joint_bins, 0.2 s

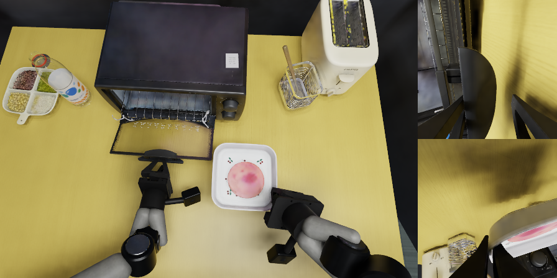R joints -30 75 -77 -137 -92 5 -42, 324 -112 130, 54 20 -82, 9 95 29, 4. L joints -2 53 -58 -112 -40 45 19, 399 162 47, 91 -4 -42, -42 1 -91, 45. Camera 278 27 703, 28 2 -96, 2 -100 -1

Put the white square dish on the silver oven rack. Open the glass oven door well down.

127 92 141 143 138 119 107 0 134 130 134 123 121 127 119 127
